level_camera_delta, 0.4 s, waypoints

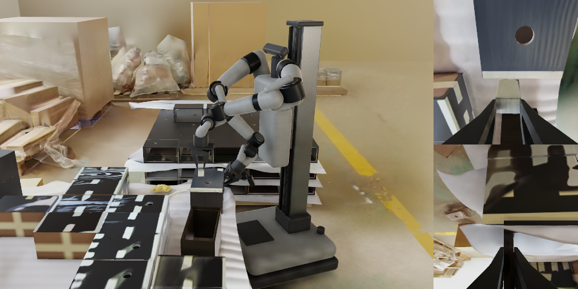R 32 812 1705, -60 80 3, -5 0 -100, 9. L -64 647 1516, -2 100 -2, 100 2 -6, 23. Camera 851, 0 34 94, 100 0 0

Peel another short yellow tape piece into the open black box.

R500500500500500500491 L506501432499500501496
